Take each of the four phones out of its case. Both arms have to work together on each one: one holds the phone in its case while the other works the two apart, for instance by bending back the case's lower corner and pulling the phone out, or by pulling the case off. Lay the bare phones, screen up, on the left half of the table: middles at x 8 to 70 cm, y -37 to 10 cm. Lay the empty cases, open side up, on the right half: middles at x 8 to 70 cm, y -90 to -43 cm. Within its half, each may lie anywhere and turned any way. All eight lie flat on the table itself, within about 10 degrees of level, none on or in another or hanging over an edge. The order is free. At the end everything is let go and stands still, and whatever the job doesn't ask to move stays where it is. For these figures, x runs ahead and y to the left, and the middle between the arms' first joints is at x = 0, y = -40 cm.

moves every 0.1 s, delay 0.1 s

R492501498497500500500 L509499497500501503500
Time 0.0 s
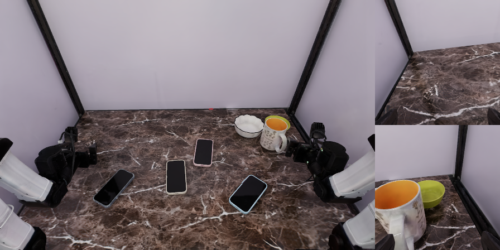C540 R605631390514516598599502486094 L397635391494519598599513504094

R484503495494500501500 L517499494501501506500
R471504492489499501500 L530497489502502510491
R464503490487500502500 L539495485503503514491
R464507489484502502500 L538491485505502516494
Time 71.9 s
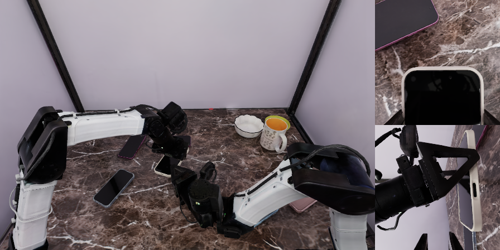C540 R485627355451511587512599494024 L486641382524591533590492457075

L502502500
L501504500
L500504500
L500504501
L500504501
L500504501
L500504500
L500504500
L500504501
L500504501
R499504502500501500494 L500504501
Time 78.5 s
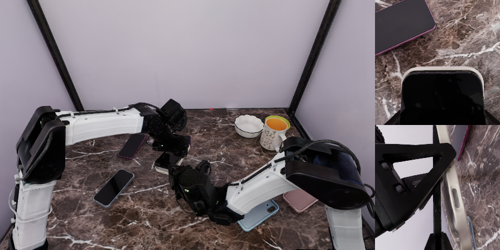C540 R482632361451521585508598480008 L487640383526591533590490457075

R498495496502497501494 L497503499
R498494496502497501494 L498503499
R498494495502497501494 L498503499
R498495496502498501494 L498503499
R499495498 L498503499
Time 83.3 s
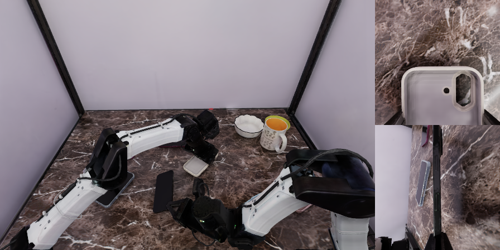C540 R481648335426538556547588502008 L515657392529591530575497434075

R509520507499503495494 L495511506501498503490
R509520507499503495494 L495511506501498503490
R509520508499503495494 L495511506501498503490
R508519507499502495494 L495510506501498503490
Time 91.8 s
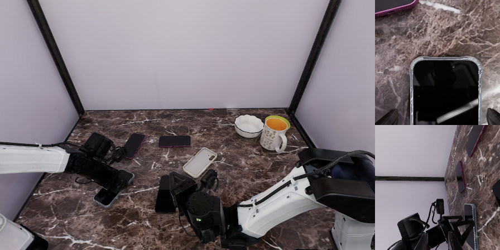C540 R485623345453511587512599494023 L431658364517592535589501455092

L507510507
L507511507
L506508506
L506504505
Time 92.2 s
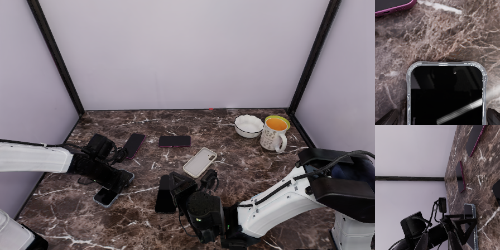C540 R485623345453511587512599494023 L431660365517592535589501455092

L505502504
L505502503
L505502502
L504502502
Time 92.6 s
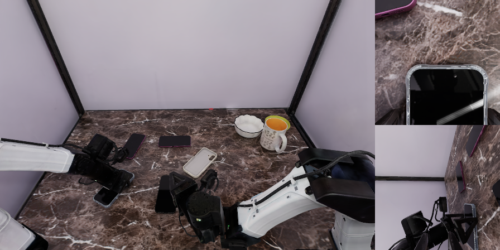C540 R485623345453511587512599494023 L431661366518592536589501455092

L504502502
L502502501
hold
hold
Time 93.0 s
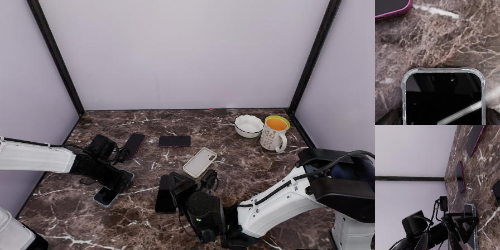C540 R485623345453511587512599494023 L432661366518591536589501454092

hold
hold
L500500499500500500462
L500500499500500500462
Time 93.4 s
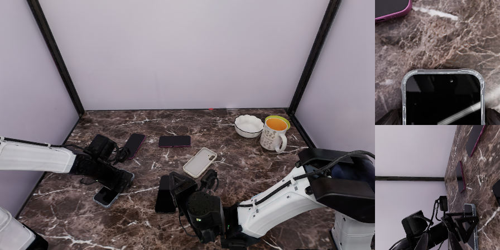C540 R485623345453511587512599494023 L433661367518591537588501453086

L500500500500500500475
L499500500500499500481
L499500500500499500481
L499500500500499500481
R500500501 L499492500
R500500502 L499483500
R500501504 L501469500
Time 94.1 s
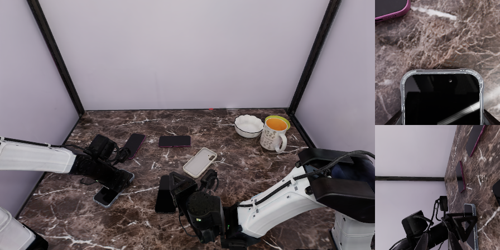C540 R485623345453511587512599494023 L433661366519591536588501453075

R501501506 L503455501
R501502507 L506448506
R501502510 L521451513503499497490
R501504512 L532463514501498497490
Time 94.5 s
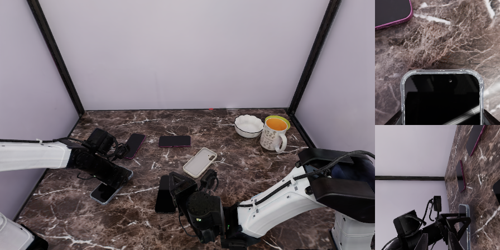C540 R485623344452511587512599494023 L434653366518592535588501452075

R501505513 L537473513499498497490
R502506516 L540481515498496497490
R502508517 L540485517499495497490
R502509516 L540485518500494497490
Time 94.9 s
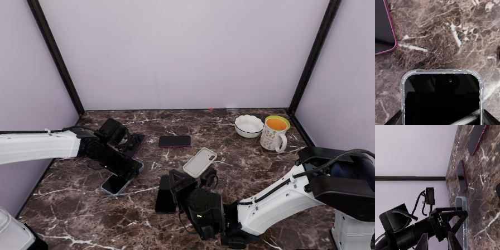C540 R485622347452510587510599494023 L446647369521592533587498450075

R501510515 L543483520501494496490
R500511514 L543482521501494496490
R500511514 L542481521501494496490
R500511514 L543482521501494496490
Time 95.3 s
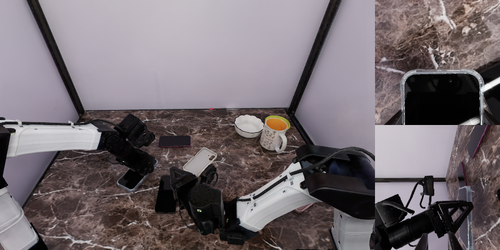C540 R485623350452510587510599494023 L460646373522592532587496451075

R500510513 L543482520501494496490
R499510512 L542483519501494496490
R499509511 L539483518501495496490
R499509510 L534483516501495497490
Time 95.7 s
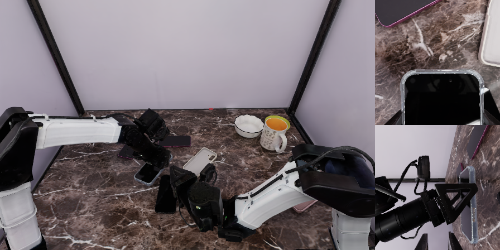C540 R485624352451510587510599494023 L473645377524592531588493452075

R500509510 L528483514501495497490
R500508510 L523483513501495497490
R501508509 L517484510501496498490
R501508509 L514485510501496498490
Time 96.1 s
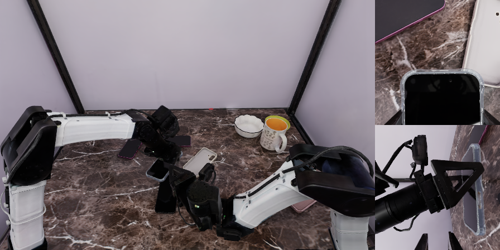C540 R484625352451510587510599494023 L480645380525592531588492453075

R501508508 L513485509502496498490
R501509508 L513485509502496498490
R501509508 L513484509502497498490
R502509508 L513484509502497497490
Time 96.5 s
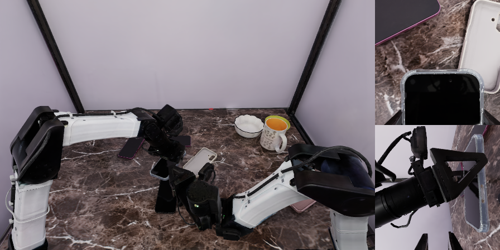C540 R484625353451510587510599494023 L483645381524592530588492454075

R502508509 L512484510502497497490
R502507508 L509484508502497497490
R502507508 L508484507502497498490
R502508507 L506484506502497498490
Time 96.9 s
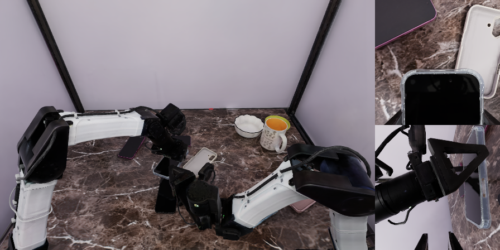C540 R484625353451510587510599494023 L486644382525592530589491455075

R502507506 L505485506502497498490
R501504504 L505485507503497497490
L504485507503497497490
L504486506503498498490
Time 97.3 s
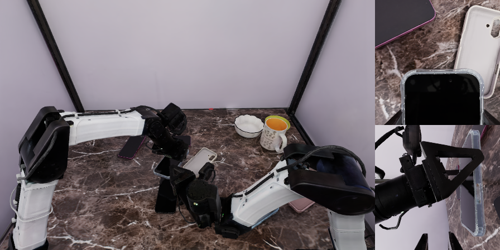C540 R484627355452511587512599494023 L486644382525592530589491455075

L503489505502499498490
L502493503
L500497500
hold
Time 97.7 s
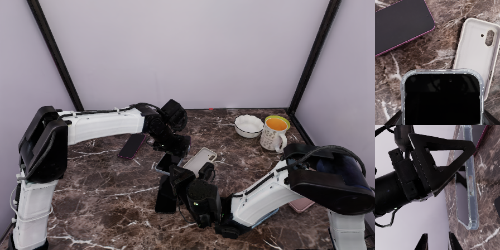C540 R484627355452511587512599494023 L487641383526591533589490456075

hold
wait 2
R500504502500500500494
R499507504499500500494
R499507504
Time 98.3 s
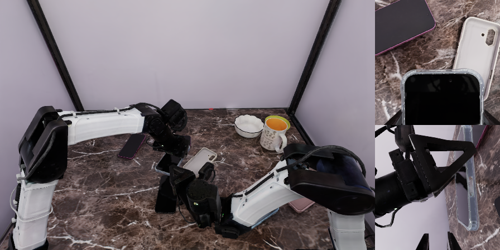C540 R484628355452511587512599494019 L487641383526591532589490456075

R498508504499500500493
R498507504499500500493
R497508504
R498507504
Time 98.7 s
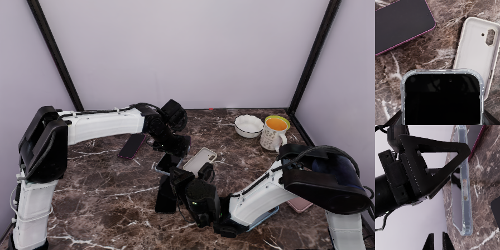C540 R484630356452512587513599494010 L487641383526591532589490456075

R498507504
R498506504
R498503503
R499502501
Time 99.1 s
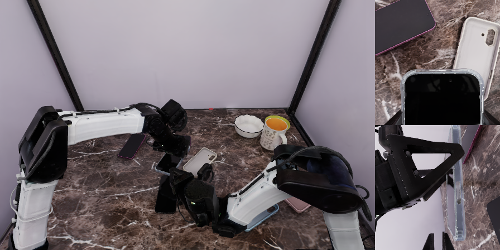C540 R484633358452513587514599493010 L487641383526591532589490456075

hold
hold
hold
hold
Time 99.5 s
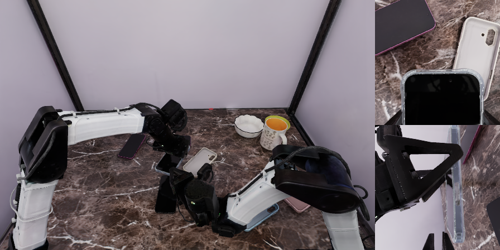C540 R484633358452512587514599493010 L487641383526591532589490456075

hold
R500500500499500501540
R500501500499500501540
R500501500499500500536
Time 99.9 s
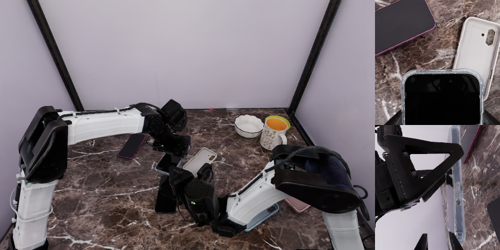C540 R483632358452512587513599494036 L487641383525591533590491457075

R500502500498500499512
R500502500499500499507
R500503500
hold
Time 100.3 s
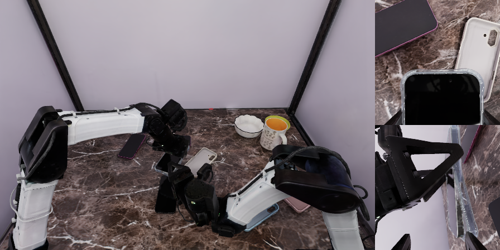C540 R483632358452512587512599493060 L487641384525591533590491457075

hold
R498502503
R497502506500499500500
R495502510
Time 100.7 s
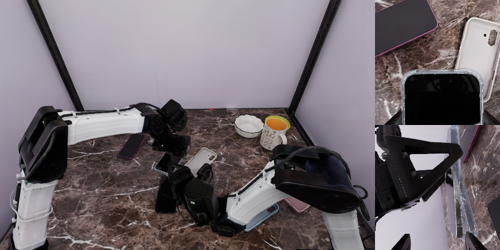C540 R483632358452512587512599493060 L487641384525591533590491457075

R494504513
R494506514
R495507514 L502499498
R497507508498500500484 L502499499
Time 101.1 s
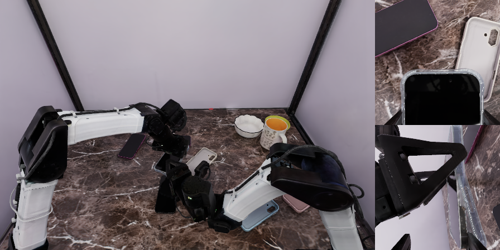C540 R481633361452512587511599492060 L486641384525591533590491456075

R499506503496500501484
R500505500494500502472
R500502500493500504482
R500499500495500503463
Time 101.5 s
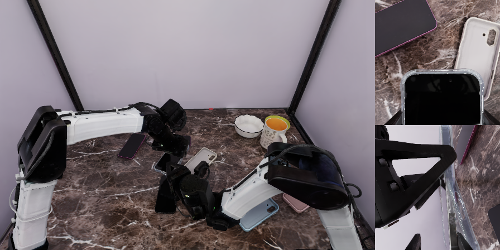C540 R481636362453516587512599489033 L487641383526591533589491456075

R499494500497500504473
R499489500499500504487
R499487501500500505493
R499487501500500505493
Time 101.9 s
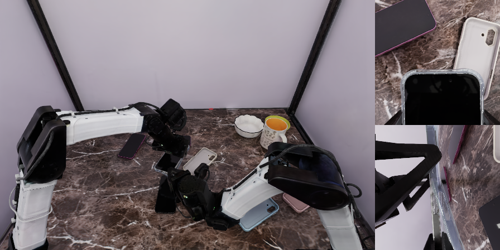C540 R481638362453520586514598485009 L487640383526591533589490456075

R499488501500500505493
R500483499499499506493
R501478497497498506493
R501478495497497506493
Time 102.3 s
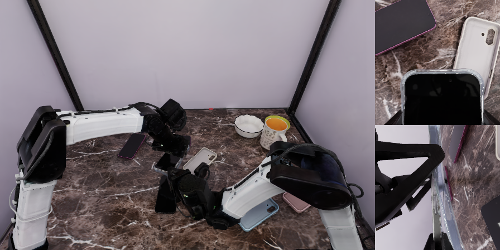C540 R481636362452519586511598484008 L487640383526591532589490456075

R501485494497495502494 L499501502
R500491494499496501494 L498502502
R500494494500496500494 L498502502
R500496495502497500494 L498502501
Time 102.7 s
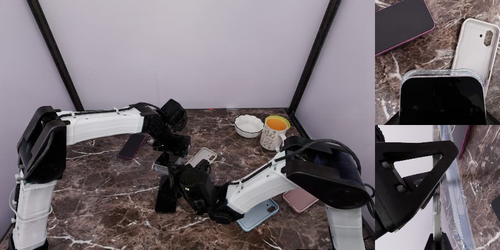C540 R482632362450521584507598479008 L487640383526591533590490457075

R500496496502498500494 L498502501
R500497496502498500494 L498502501
R500497496502498500494 L498502501
R501496497502498500494 L498502501
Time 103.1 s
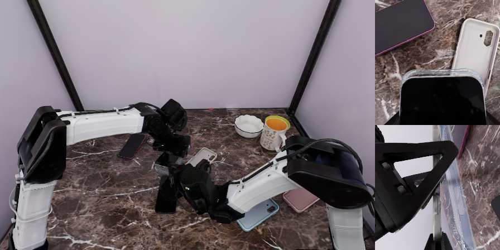C540 R482632362450522584507597479008 L487640383526591533590490457075

R500495498 L498502501
R500494499 L499502501
R499494500 L499502501
R499494500 L499502501
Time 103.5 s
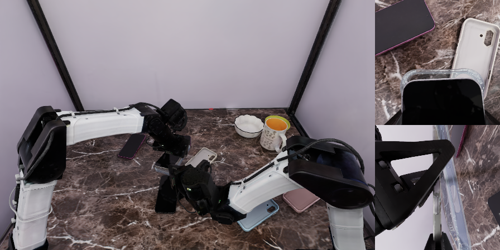C540 R482632361448522582509597479008 L487640383526591533590490457075

R499494501 L499502501
R500495501 L499502501
R500496501
R500497500
